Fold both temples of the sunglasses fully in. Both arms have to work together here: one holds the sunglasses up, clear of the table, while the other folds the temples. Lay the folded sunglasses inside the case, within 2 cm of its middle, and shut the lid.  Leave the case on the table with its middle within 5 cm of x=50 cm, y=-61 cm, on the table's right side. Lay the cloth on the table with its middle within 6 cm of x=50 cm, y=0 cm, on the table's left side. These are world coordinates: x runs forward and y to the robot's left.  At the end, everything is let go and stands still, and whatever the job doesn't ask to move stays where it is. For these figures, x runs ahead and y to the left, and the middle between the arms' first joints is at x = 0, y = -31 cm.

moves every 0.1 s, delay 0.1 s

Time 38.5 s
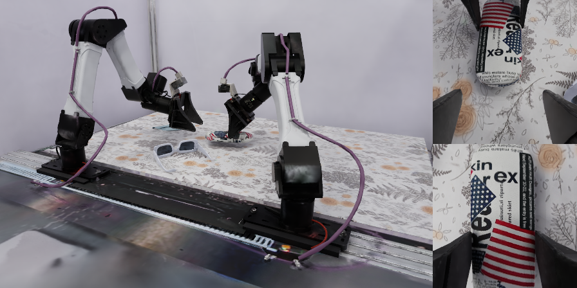C520 R508589516429570513525507597061 L486581524595520476475500403080

R502503499500497505490 L508514499500497502500
R503501500500498505490 L507513499500497501500
R503501500500498505490 L506512499500497501500
R503500500500498505490 L507513499
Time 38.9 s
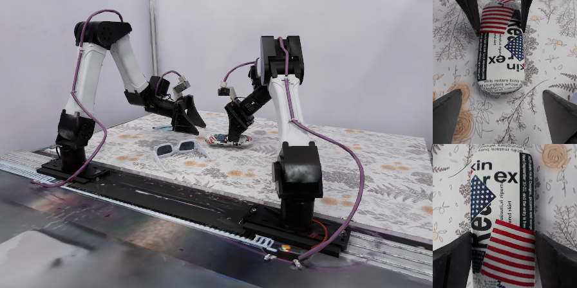C520 R507591516429569511522507597061 L488584524595520476476500403080

R503500500500498504490 L506511499500498502500
R503500500500499504490 L504509499501498502500
R503500500499499504490 L503506500501497502500
R503500500499500504490 L502504501501497501500
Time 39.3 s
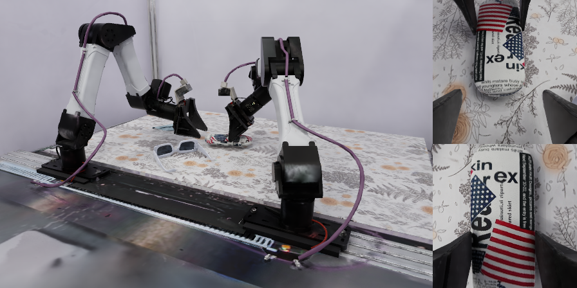C520 R508591516428569510520507598061 L489586523595520476475500403080

R503500500499500504490 L502504501501497501500
R503500499499500504490 L501504500
R502500499499500503490 L501505499500498502500
L500505499
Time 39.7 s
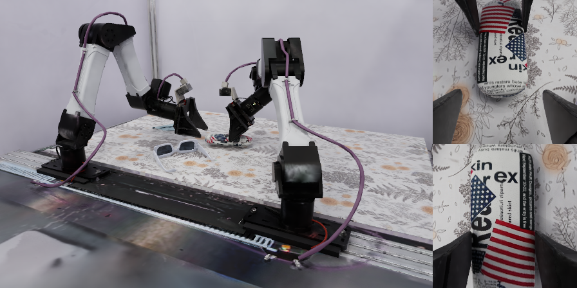C520 R508591516427567510520507598061 L490586524595520477476501403080

L500504499
L499503499
L499503499
hold
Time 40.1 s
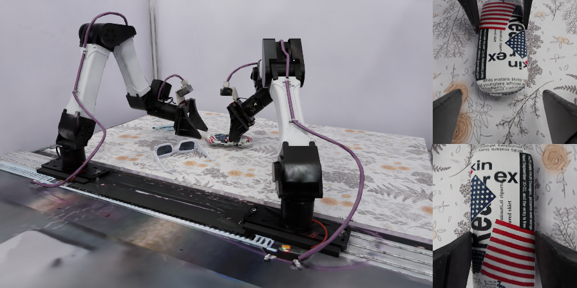C520 R508591516426566510520508598061 L490587524595522478478501403080

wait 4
L507504498500499500500
L512508497500498500500
L515510496
L514508498501496499500
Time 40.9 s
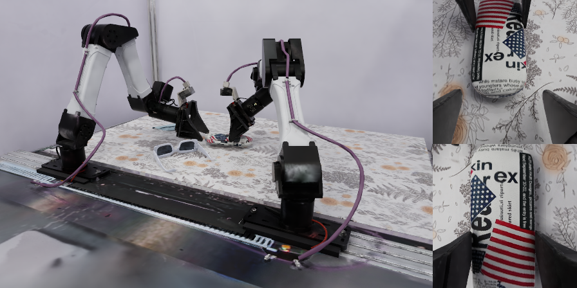C520 R508591516426566510520508598061 L491589523595522478478500403080

L511503502501496499500
L509500505502496498500
L508500505502496498500
L508501505502497498500
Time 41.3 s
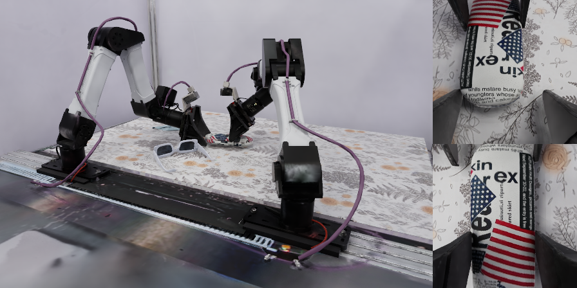C520 R508591516426566510520508598061 L495593521595523479479498402080

L508501504502497498500
L508500503502498498500
L506498504502498498500
L504498504
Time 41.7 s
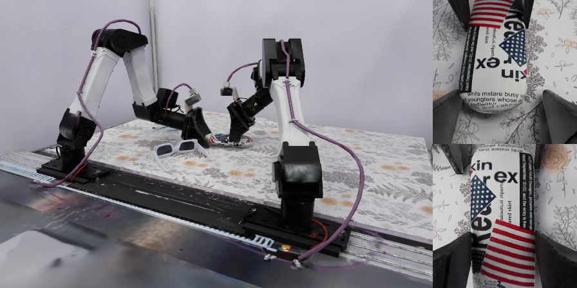C520 R508591516426566510520508598061 L496594521595523481481499402080

L502498505
L502498504
L502498504
L502498504
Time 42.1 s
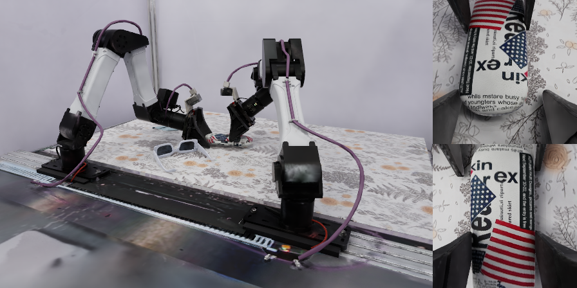C520 R508591516426566510520508598061 L497594521596522481481500402080

L501498503
L501498502
L501498502
L501498501
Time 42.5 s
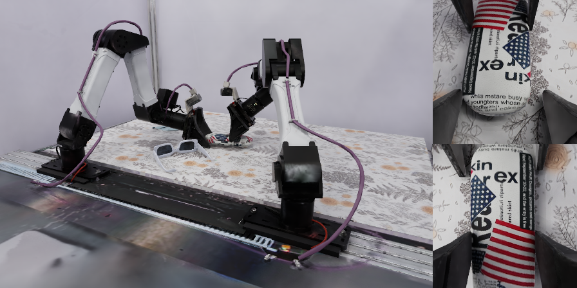C520 R508591516426566510520508598061 L497594521596522482482500402080

L501498501
L501498501
L501498501
L501498501
L501498501
L501498501
L501498501
L501498501
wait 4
L500500500500500500495
L500500500500500500495
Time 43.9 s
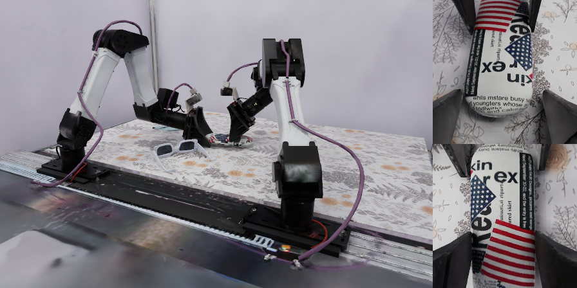C520 R508591516426566510520508598061 L497594522596522483482500402079

L500500500500500500493
L500500500500500500493
L500500500500500500493
L500500500500500500493
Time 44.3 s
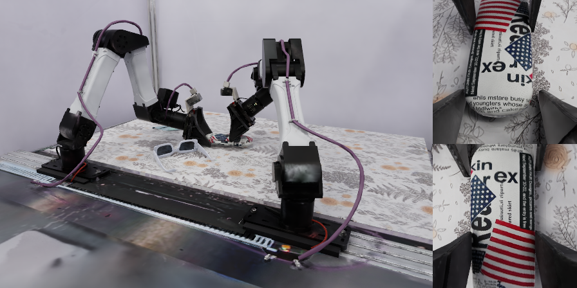C520 R508591516426566510520508598061 L497594522596522483482500402071

L500500500500500500493
L500500500500500500493
L500500500500500500493
L500500500500500500493
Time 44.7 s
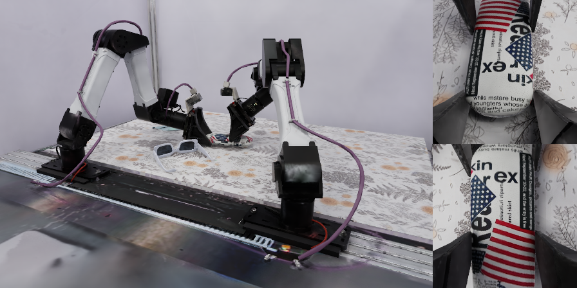C520 R508591516426566510520508598061 L497594522596522483482500402063

L499500499500501500493
L499500498500501500493
L499500498500501500495
L499500498500501500495
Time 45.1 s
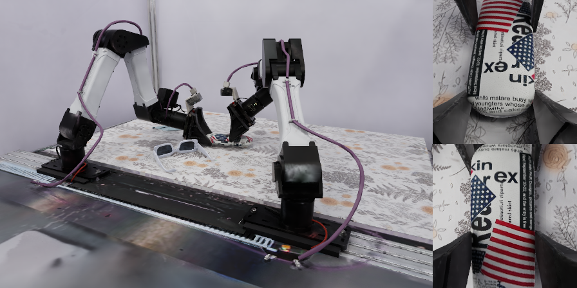C520 R508591516426566510520508598061 L497594522596522483483500401060

L499500498500501500506
hold
R500500500502500500490
R500499500504500499490
R500498499510500498490
R500496499515500497490
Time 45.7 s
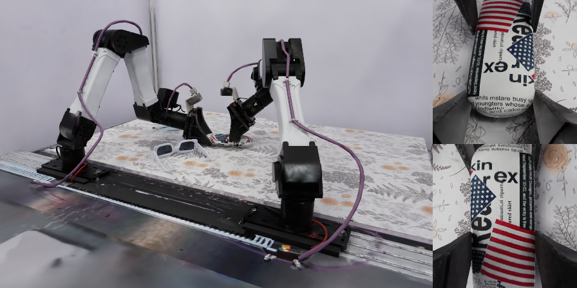C520 R508591516426566510520507598061 L497594522596522483482501402060

R500495499520500495490
R500493502525499494490
R500491504528499493490 L499501503497497501500
R501489506530499492490 L499501504498497501500
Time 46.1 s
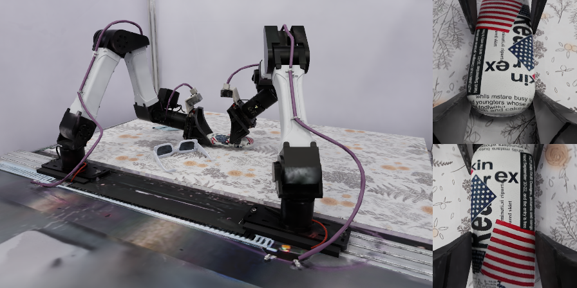C520 R509591514428566521522494597062 L498593520596521480479502402060

R499488507531499492490 L498501505499497501500
R499487507531499492490 L499501506500497501500
R498487507531499492490 L499501506501497501500
R498487507531498492490 L499501506501497500500
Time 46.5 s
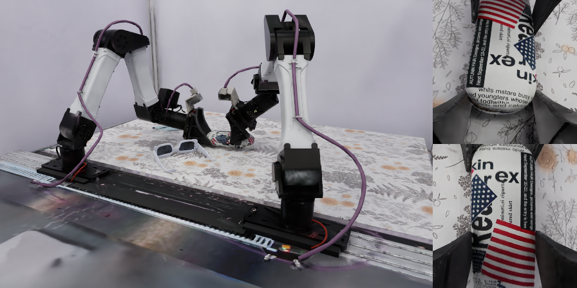C520 R509590513432563536521470593061 L498594520595521479479499402059

R498488506531498492490 L499501505
R498488505531498492490 L499500505
R497488504532498492490 L499500504
R497487503532498492490 L499500503
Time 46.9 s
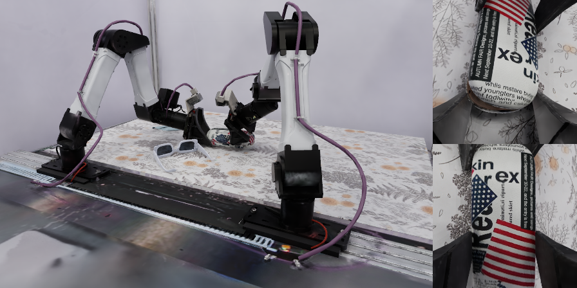C520 R509589513434558549519450585061 L498594520596522480480499402059

R496487501531498493490
R495486500531498493490 L501499500502501499506
R493485498531498493490 L501498499
R492485497531498494490 L501498499
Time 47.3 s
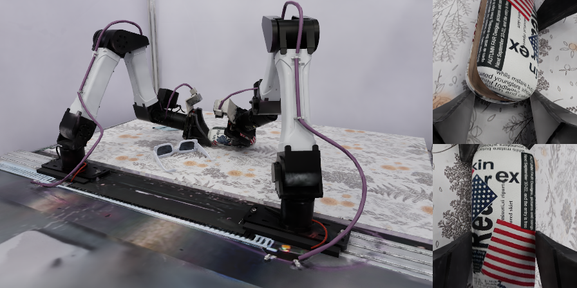C520 R510589514439547564514427567061 L497594522596523483483499402055

R491485497524497495490 L501499498502502499506
R491485499517497498490 L501499498
R490487501511496499490 L501499498
R490489501509496500490 L501500498501502500506
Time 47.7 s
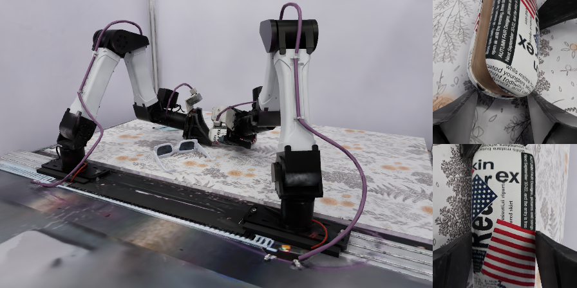C520 R511588513442539571511417555061 L497594522596522483483500401051

R491491500508496500490 L501500497
R491491499507496501490 L501500496
R491492499506496501490 L501501496498501501506
R491493499505497501490 L501501496
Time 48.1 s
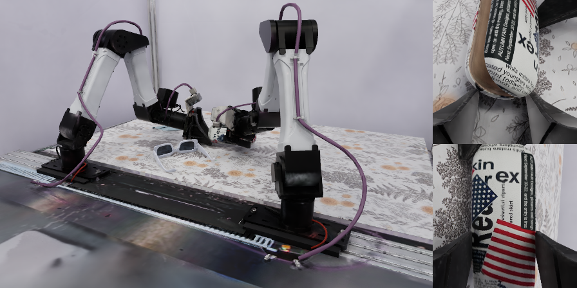C520 R510587514442537572510415552061 L497594522596522483482502402047

R492493500504497501490 L501500498
R494496499502497501490 L500500499499500500506
R497498499
hold
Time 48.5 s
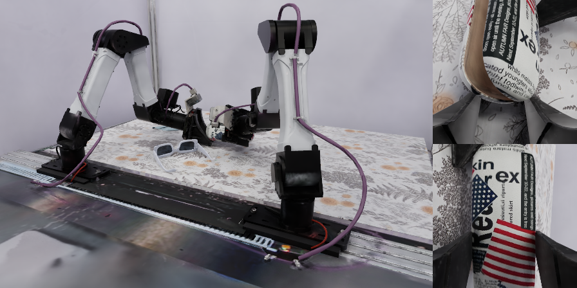C520 R509586514440534573509413548061 L497594522596523482482500402043

L501499501500500500506
hold
R499501499
R499501499 L501498502500499500506
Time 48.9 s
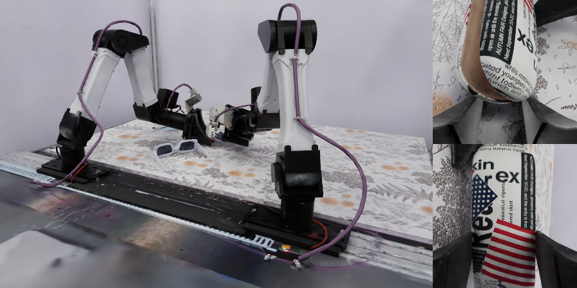C520 R509585514440533573509413548061 L497594521596522482481500402038

R499501499 L501498502
L501498502
R499501499 L501498503501499500506
R499501499 L501498503
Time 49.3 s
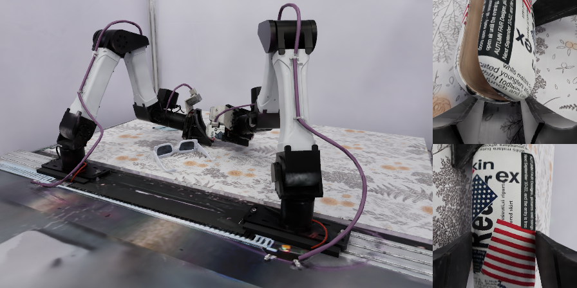C520 R509585514440533573509413548061 L497594521596522481481499402036

L501498503
R499502499 L501498503501499499506
R499502499 L501498503
R499502499 L501498503
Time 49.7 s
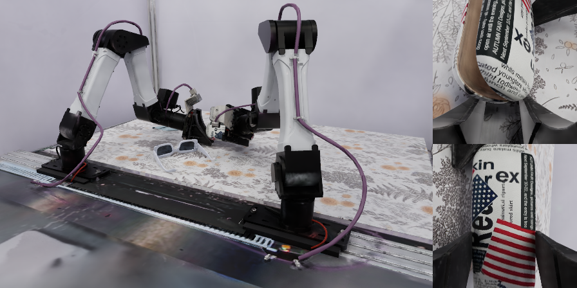C520 R509585514440533573509412548061 L497594521596522481480499402032

R499502499 L501498503501499499506
R499502499 L501498503
R499502499 L501498503501499499540
R499502499 L501498503502499499540
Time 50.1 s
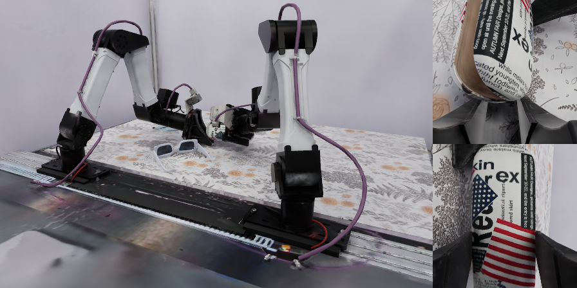C520 R509585514439533572509413548061 L497594521596522481481499402034

R499502499 L501499502501500500540
R503499503501503499490 L500499497500502499513
R503498503501503499490 L500499496500502499509
R504498504502503499490 L500499496
